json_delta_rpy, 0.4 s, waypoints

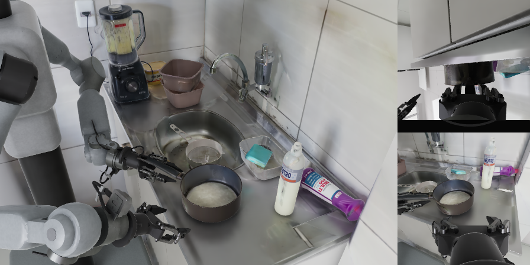R 293 -456 129, 74 30 -60, 38 -93 0, 89. L 370 -239 68, 69 -72 -6, 73 68 7, 46. Camera 112 -1018 838, 32 74 -59, 92 -40 0

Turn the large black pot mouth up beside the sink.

{"left": {"position": {"x": -3.7, "y": -2.2, "z": 2.4}, "rotation": {"roll": -0.6, "pitch": 0.1, "yaw": -0.4}, "grip": 0.53}}
